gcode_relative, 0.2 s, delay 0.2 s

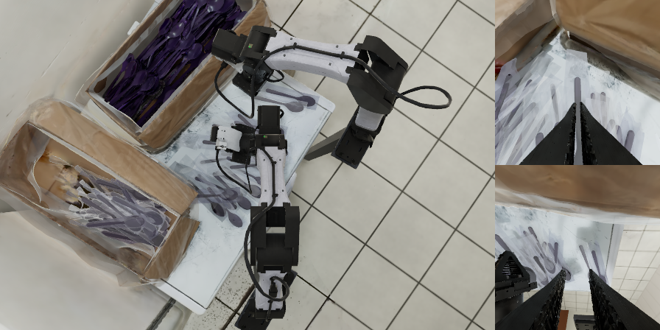R 322 -214 127, 0 8 -100, -11 -99 -8, 35. L 321 -40 59, 68 28 -68, 37 -93 -1, 8. Camera 202 21 1138, 2 -4 -100, -87 -50 0

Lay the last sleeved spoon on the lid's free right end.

T1 G91 G1 X0.0 Y0.0 Z0.0 A0.0 B0.0 C0.0 S36.5
T2 G91 G1 X-12.7 Y-26.5 Z1.4 A0.4 B-1.1 C-7.8 S0.0
